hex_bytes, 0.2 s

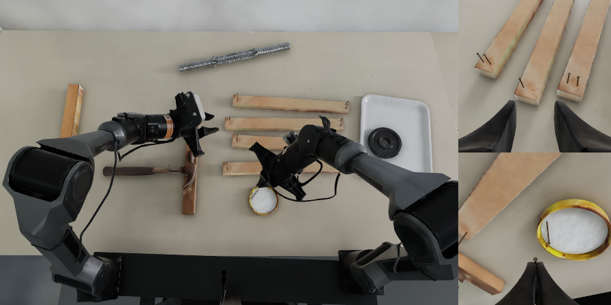R 83 769 203, -41 90 -14, 68 20 -70, 0. L -48 763 360, 71 62 33, 32 13 -94, 32. Camera 851, 0 94 34, 100 0 0

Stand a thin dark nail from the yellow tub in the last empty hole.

80279D77B8858F4682FFF7D985177488E76F878B36
